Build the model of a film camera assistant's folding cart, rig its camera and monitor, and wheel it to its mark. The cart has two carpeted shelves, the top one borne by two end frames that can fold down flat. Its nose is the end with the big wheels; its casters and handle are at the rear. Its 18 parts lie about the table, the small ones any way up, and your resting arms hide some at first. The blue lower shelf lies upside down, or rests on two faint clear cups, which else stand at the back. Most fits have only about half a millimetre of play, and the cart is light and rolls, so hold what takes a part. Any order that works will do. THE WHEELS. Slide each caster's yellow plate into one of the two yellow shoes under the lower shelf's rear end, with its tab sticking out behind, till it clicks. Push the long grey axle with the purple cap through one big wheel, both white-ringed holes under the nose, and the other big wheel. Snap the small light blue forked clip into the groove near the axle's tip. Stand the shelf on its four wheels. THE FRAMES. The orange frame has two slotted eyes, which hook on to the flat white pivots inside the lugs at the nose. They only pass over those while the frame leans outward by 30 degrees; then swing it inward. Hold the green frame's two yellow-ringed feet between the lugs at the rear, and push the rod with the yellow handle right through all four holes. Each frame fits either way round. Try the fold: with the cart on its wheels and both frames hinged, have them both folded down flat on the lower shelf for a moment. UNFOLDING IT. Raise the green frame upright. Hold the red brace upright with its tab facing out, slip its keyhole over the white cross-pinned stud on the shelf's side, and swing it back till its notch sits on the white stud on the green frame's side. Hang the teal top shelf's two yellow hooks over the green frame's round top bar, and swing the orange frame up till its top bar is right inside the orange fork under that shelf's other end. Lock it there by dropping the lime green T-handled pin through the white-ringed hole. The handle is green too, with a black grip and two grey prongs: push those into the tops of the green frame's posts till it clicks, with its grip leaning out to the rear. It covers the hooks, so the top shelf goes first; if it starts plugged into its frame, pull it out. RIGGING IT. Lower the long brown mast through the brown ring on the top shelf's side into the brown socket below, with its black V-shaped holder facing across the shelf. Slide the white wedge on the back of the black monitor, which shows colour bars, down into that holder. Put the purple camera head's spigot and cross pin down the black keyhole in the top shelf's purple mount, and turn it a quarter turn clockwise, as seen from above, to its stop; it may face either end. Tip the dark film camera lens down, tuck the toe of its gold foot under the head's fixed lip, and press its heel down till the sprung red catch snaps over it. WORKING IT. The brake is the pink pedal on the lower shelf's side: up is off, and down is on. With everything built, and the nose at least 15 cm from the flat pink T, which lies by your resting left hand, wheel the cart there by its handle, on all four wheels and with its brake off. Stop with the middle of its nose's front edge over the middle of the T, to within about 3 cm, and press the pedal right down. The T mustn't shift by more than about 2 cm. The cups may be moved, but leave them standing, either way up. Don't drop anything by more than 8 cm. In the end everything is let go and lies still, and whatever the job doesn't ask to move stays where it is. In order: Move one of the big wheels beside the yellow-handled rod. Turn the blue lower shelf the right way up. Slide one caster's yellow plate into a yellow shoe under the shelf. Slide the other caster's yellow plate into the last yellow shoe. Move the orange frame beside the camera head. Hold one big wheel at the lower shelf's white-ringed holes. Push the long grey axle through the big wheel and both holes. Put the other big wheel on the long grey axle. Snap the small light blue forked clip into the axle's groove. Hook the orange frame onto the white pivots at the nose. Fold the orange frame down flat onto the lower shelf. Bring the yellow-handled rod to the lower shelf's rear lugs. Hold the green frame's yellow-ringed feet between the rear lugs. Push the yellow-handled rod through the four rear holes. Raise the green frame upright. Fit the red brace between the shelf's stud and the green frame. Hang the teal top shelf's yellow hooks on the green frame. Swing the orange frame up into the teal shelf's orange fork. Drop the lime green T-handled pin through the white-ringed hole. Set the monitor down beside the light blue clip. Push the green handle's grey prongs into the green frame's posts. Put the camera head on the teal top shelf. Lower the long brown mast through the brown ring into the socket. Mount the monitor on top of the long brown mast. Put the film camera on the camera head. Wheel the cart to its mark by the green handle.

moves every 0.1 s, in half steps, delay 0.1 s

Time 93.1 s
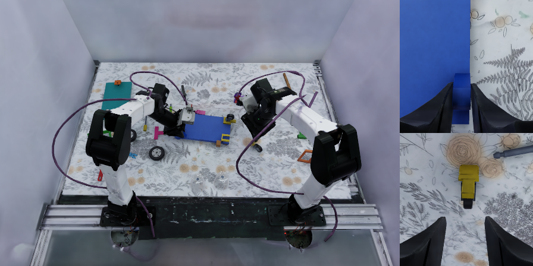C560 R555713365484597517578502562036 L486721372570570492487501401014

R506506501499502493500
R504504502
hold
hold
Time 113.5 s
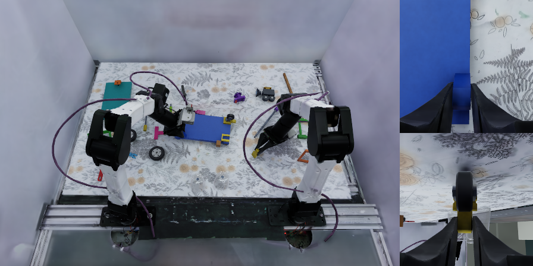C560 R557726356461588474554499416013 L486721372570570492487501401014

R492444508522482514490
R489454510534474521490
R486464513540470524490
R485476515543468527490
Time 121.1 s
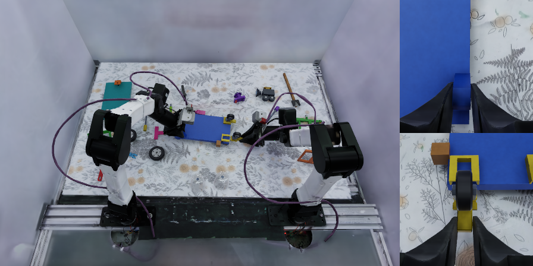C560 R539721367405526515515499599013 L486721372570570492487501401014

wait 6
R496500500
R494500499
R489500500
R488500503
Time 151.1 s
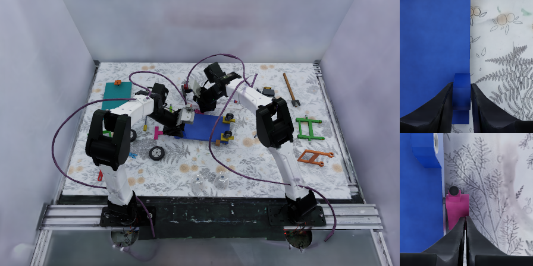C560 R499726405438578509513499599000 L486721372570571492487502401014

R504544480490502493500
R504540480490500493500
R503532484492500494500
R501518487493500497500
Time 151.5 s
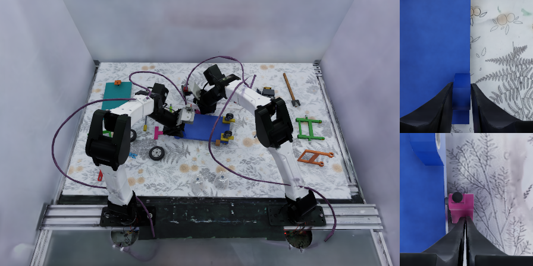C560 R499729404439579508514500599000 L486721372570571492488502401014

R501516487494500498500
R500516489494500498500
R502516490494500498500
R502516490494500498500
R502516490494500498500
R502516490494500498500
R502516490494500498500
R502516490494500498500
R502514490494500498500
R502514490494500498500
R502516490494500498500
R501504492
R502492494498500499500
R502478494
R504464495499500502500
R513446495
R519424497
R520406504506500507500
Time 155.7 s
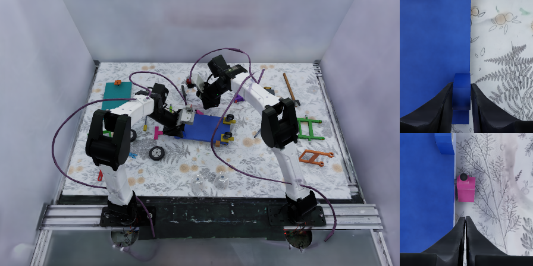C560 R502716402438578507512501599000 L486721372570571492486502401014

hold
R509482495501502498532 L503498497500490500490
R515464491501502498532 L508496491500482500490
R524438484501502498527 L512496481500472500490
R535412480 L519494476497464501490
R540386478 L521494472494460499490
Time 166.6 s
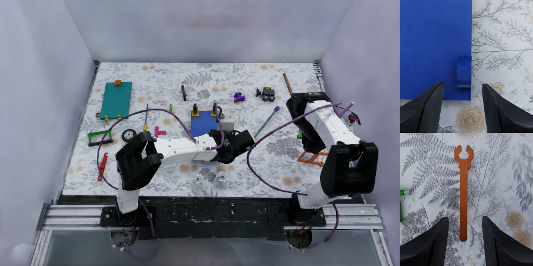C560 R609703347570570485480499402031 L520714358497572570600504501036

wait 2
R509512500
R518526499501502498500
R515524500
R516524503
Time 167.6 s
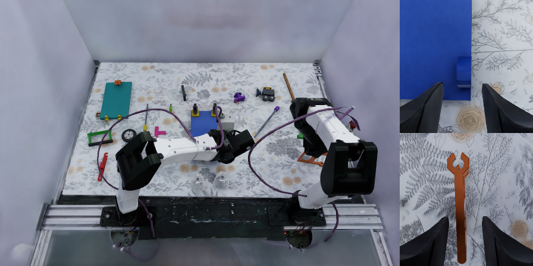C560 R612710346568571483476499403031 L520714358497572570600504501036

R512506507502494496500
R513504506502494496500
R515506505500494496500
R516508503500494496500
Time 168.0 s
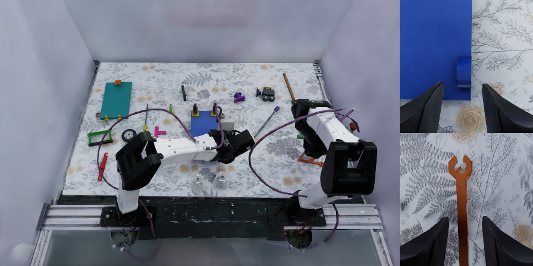C560 R613712346568571483476500403031 L520714358497572570600504501036

R514502504500492496500
R509498504500492496500
R508492506500492496500
R507490505500494496500
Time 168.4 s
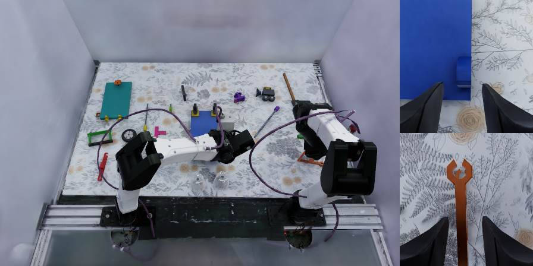C560 R614714346568572484477500403031 L520714358497572570600504501036

R507490503500494496500
R507490503500494496500
R507490503500496496500
R506492501
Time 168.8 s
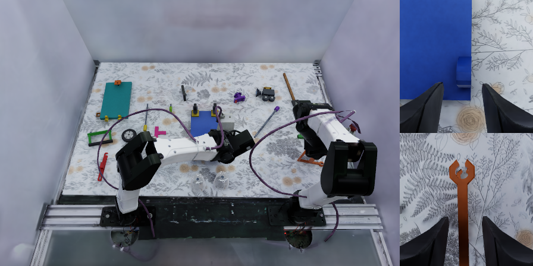C560 R614713347569571485479500402031 L520714358497572570600504501036

R504496500
R504498502
hold
hold
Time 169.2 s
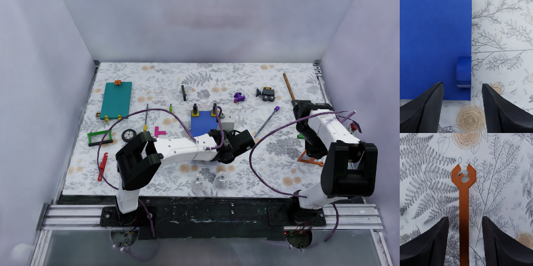C560 R615713346570570485479500402031 L520714358497572570600504501036

hold
R499500502502500501468
R499500502502500501468
R499500502502500501480
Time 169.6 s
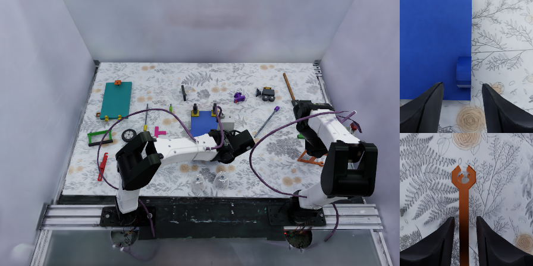C560 R615713347570570485479500402008 L520714358497572570600504501036

R497500501500500500493
R497500501500500500493
R498500499500500500493
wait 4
R500480500 L491482500500500500540
R500460500 L484464502500500500540
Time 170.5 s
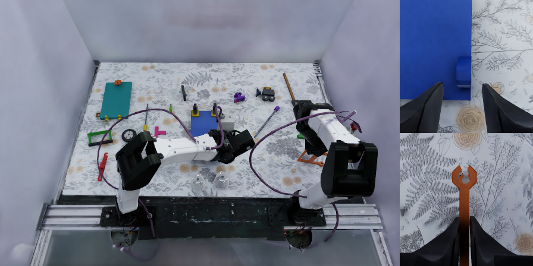C560 R615713347570570485479500402008 L520714358497572570600504501046

R492418508504500500493 L460440502493492495540
R485384515509500500493 L435422504486486492513
R468388523512496503493 L422432503481480489509
R451408527508492506493 L417458505476474490500
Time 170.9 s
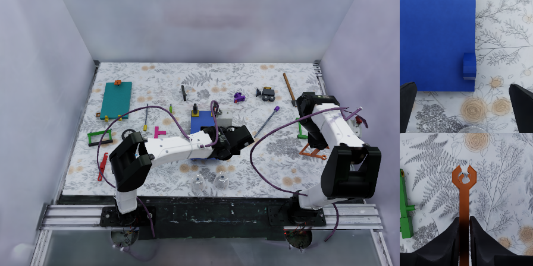C560 R614699351570571491480507402008 L516704358499574568600499503087

R442434527506490507493 L422486499472472490500
R453460517501494507493 L445508491476480496500
R447480527497486512493 L445510491473478493500
R440494537491478516493 L440506492472476490500
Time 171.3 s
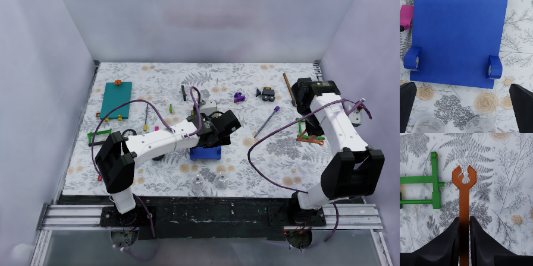C560 R608689356570571499486512402008 L507702359495580559599496513087

R437496545491472516493 L439502495472474488500
R429500554489464519493 L430502496470470485500
R425504557487458520493 L426506490465468485500
R437506549490464518493 L438512486468474488500
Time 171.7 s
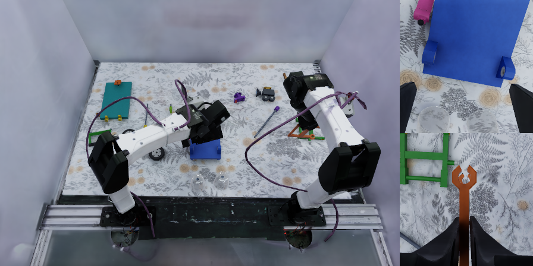C560 R600688363566575506499509400008 L499700361496587549596490527087

R432508558492458518493 L433518484465472489500
R425508561492454518493 L433520480462472486500
R435504555493460517493 L441520481467476490500
R428504565495456515493 L434518480464472487500
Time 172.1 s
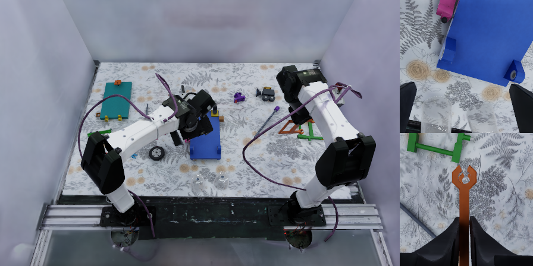C560 R591688371559579515517506402008 L490700362497593537590487541087

R426506566495452515493 L434518476461470485500
R437504555496460514493 L445518476466476488500
R429504563498454514493 L436518477464472489500
R423504567498450514493 L438518473461472485500
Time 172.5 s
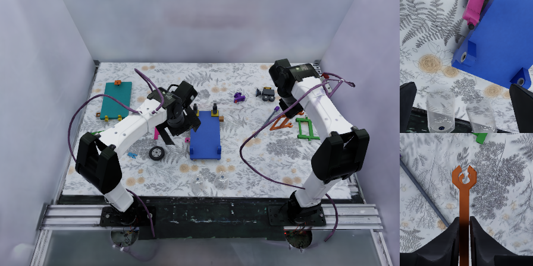C560 R585689377553582522534503406008 L482701363499597526583486553087

R412502577499442513493 L427518473456466481500
R404502585501438513493 L416518477452462479500
R404502585502434512493 L419520471450464479500
R404502585504434511493 L425524467449468476500
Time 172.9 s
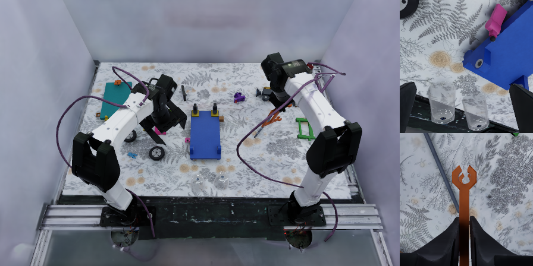C560 R574689386544584533556503417008 L470701364506599511570488571087

R404498585507434509493 L426536466448470475500
R404496587508432508493 L425548467446470474500
R408496582508436508493 L438572467452478479500
R415496576510442507493 L452586466461486483500
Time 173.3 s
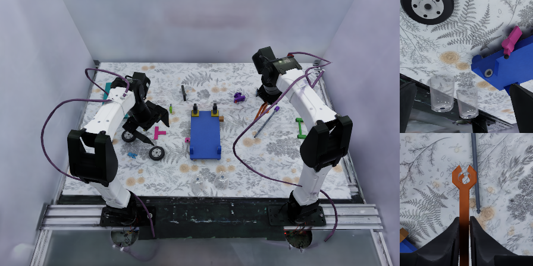C560 R564690395532584543577503436008 L456706365515599497554494584087

R423494567510448507493 L467590466469494486500
R417492571513444506493 L476584479481498489500
R409490578515440506493 L479578489489500491500
R403490584518436503493 L488556488492500492500
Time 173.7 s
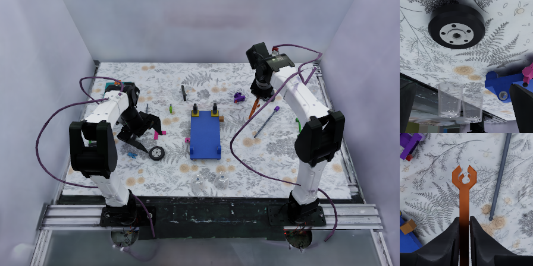C560 R557690402523583551589503455008 L452717362519597487552501585087

R397490586518432503493 L495536487492500492500
R398488584521432502493 L499522487492500494500
R397484586523432501493 L500518485490498493500
R397486586526432500493 L500518480487498494500
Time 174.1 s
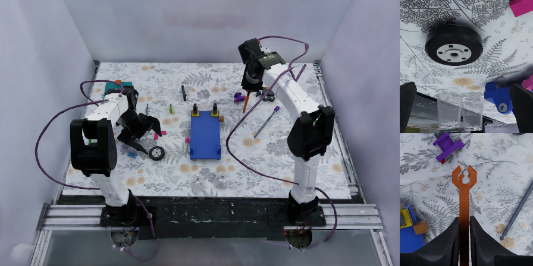C560 R546691412510581558598502481008 L451720363519598489553499585087

R395488587528432501493 L501518478487498494500
R395504587526436500493 L498516480489498495500
R395516585525440502493 L498510484493500497500
R402520580524448504493 L500502491
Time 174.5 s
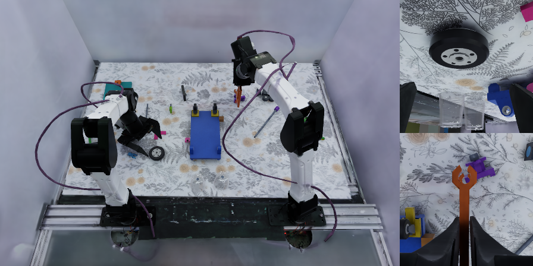C560 R537694421497577564600499506008 L451722361521597485552502585087

R412530568521460507493
R423528558520472509493
R429522552519480511493
R434518546517482512493
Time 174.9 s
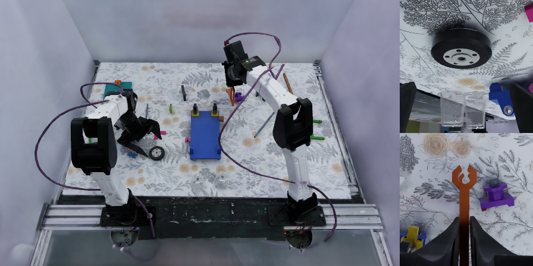C560 R530703427491575565598496518008 L451722360522596485552501585087

R441518540514484513493
R449512532512486512493
R452508530512488512493
R454506526510488511493
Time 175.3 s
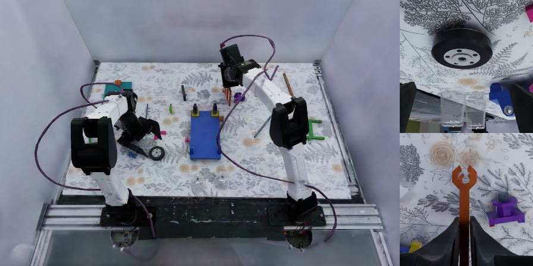C560 R528706429489574566598497520008 L451722360522596485552502585087

R455510524510488511493
R456516522509488510493
R454516521509488510493
R454518521507488509493
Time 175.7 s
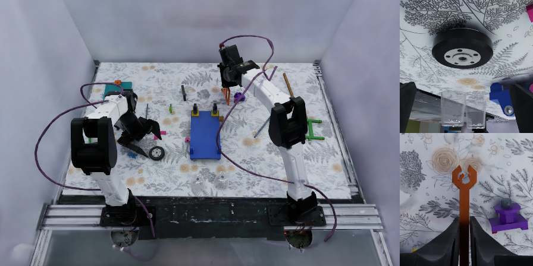C560 R527707431489573567598497520008 L451722360522596485552502585087

R455516518507490509493
R458512517507490509493
R461500516509490510493
R462494516509490510493
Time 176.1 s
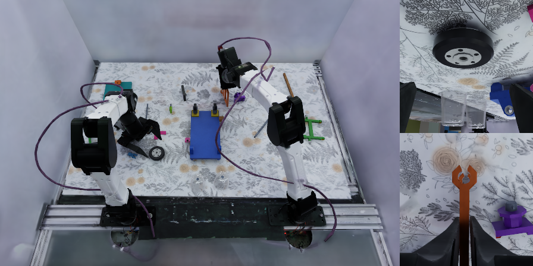C560 R526710431489574566598497520008 L451722360522596484552502585087

R462494516509490510493
R463494515509490510493
R466494514507490509493
R473494512506492507493
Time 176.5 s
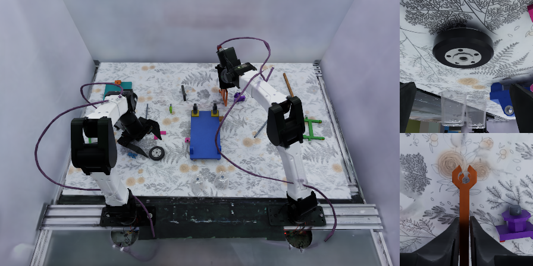C560 R523710432485572567597499522008 L451722360522596484552502585087

R485494509505496504493
R494492508
R499488506
R502488505
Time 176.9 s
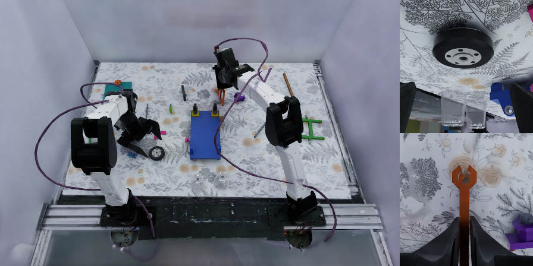C560 R521711433482571568597500525008 L451722360522596484552502585087

R503490503
R504492502
R504496500
R505502498
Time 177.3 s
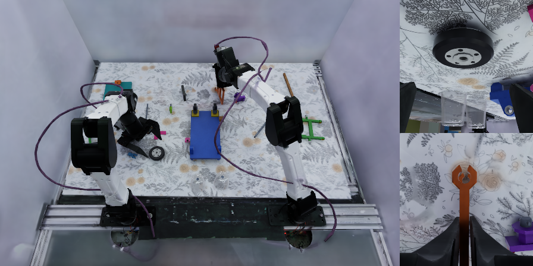C560 R521710434482570569597501525008 L451722360522596484552502585087

R505502498
R505502498
R505502498
R503502497
R505502498
R503502497
R503502497
R503502497
R503508497
R503514497
R503514497
R503520497
R503526497
R503524499
R502516501
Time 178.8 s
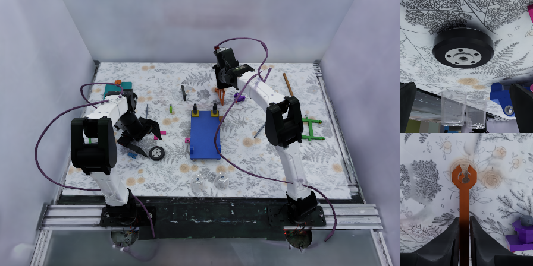C560 R521712433483571568597500525008 L451722360522596484552502585087

R501508503
R502508501
R502508501
R502508501
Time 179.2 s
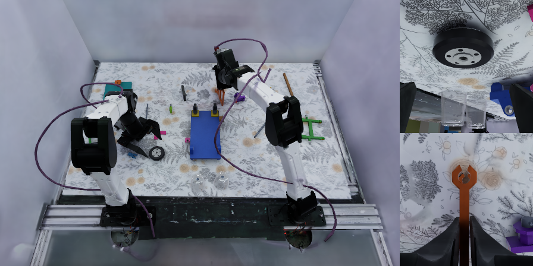C560 R521712434482570569597500524008 L451722360522596484552502585087

R503508497
R502508494
R502506494
R502506494
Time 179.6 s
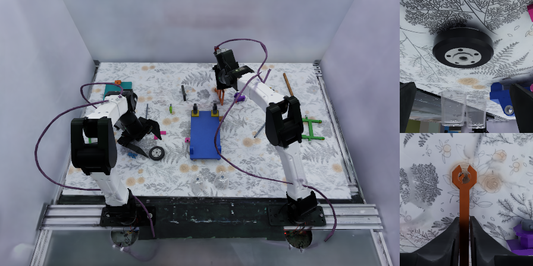C560 R521712434482570570597500524008 L451722360522596485552502585087

R502508494
R502508494
R504506495
R502506494
R502506494496500498526
R502506494496500498526
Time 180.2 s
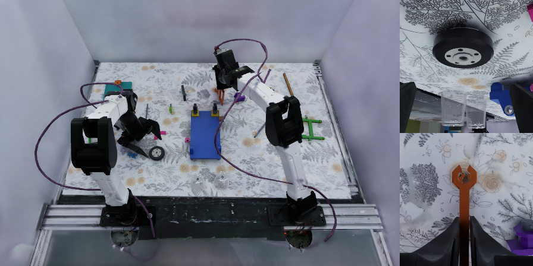C560 R521712434482570570597500524009 L451722360522596485552502585087

R502506496498500499523
R498496504
R495490507
R496488509
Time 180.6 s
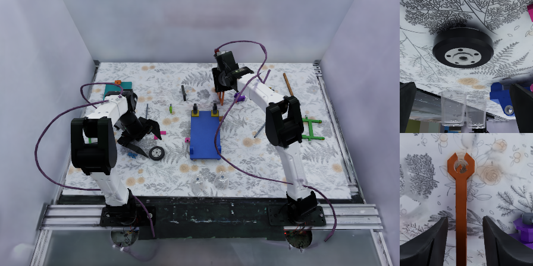C560 R522715432483572567597500524033 L451722360522596485552502585087

R496488509
R496476509
R494468508
R494452508
R494436508
R497428507
R499434502
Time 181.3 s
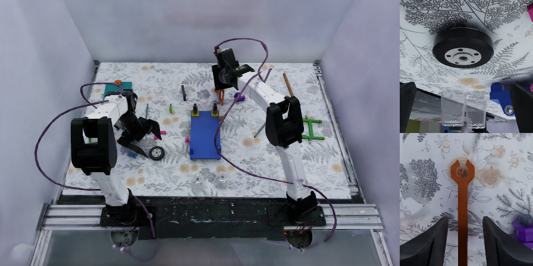C560 R521708434482570569597500524033 L451722360522596485552502585087

R502460496
R502480494
R502494494
R502498496
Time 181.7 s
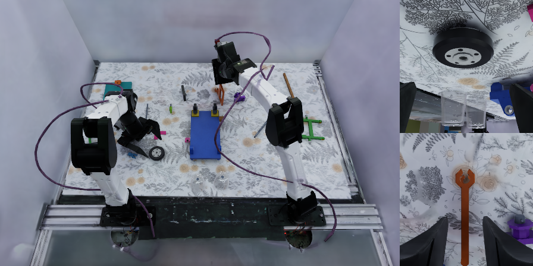C560 R521704433482570569597500524033 L451722360522596485552502585087

R500494500
R500494500
R499494502
hold
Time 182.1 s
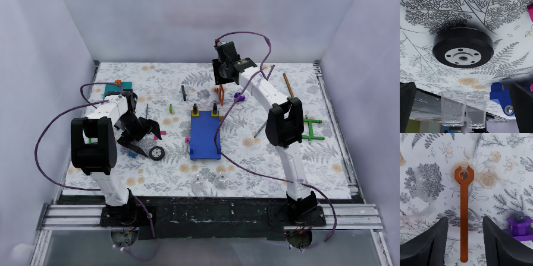C560 R521703433483570569597500524033 L451722360522596485552502585087

hold
hold
R498506499
R498506499
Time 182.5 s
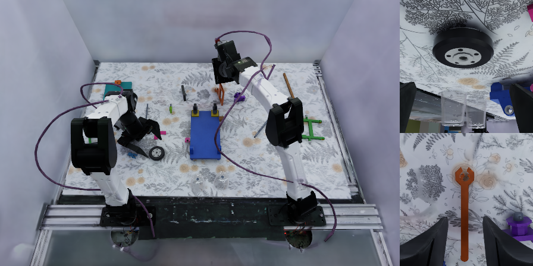C560 R521702433482570569597500524033 L451722360522596485552502585087

R498506499
R500506500 L502516501
L503530497
L503530499
L503534503
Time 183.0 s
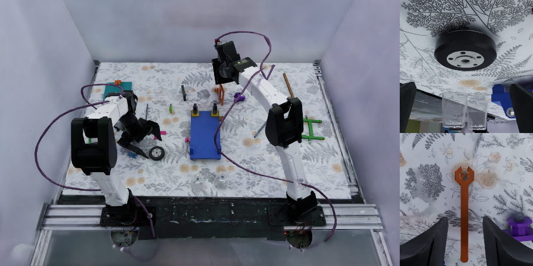C560 R521703433483570569597500524033 L451724358522596483552503585087

L502534510
L503538508
L505538504
L504532506
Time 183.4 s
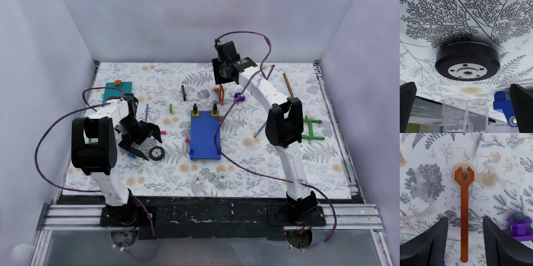C560 R521703433483570569597500524033 L451727359522596485552501585087

L505534504
L507534505
L506536502
L507536503
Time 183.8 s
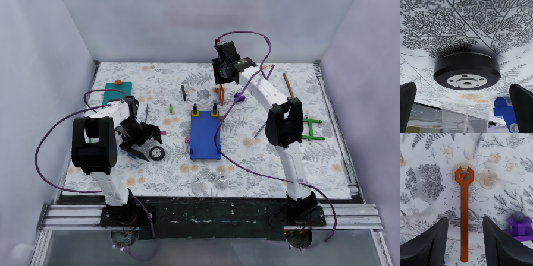C560 R521703433483570569597500524033 L451730359522597486552501585087

L505530504
L505524504
L505518504
L504516502
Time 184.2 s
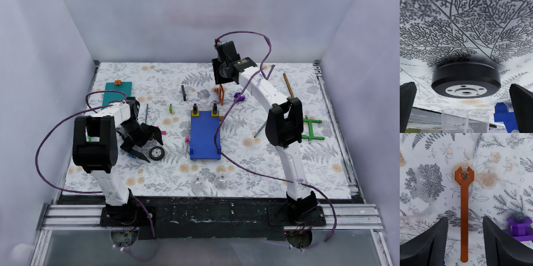C560 R521703433483570569597500524033 L451731359522597486553500585087

L504516502
L504516500496496500500
L503514499
L503510499
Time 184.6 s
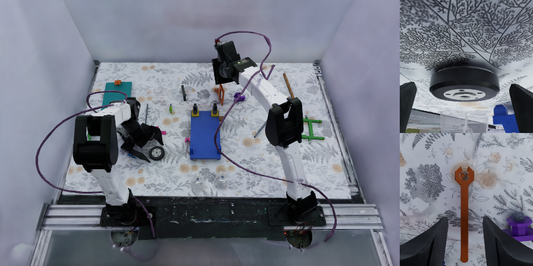C560 R521703433483570569597500524033 L452733359522596485552502585087

hold
hold
hold
hold
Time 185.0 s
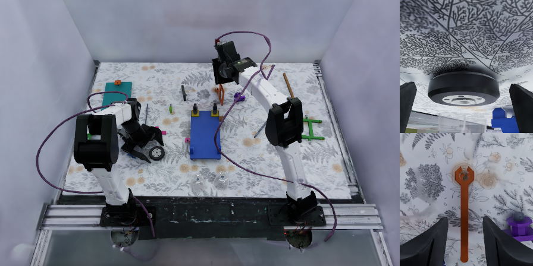C560 R521703433483570569597500524033 L452734359522596485551502586087

hold
L500498500500502500460
L500500500498502499460
L500500500498502499460
L500498500500500500460
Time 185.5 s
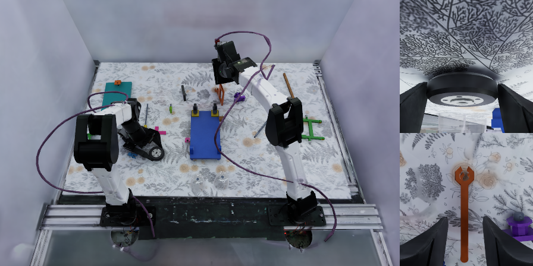C560 R521703433483570569597500524033 L452734359522596485551502586063

L500498500500502500460
L500498500500502500460
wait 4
R510486498500500500508
R519472495500500500508
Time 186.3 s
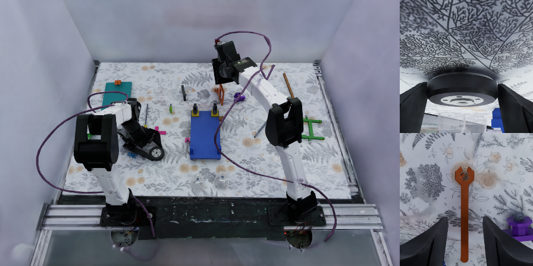C560 R521703433482570569597500524035 L452734359522596485551502586063

R543460486496508500506
R566448478492516503500
R573444477492518503500
R586438472491528507500
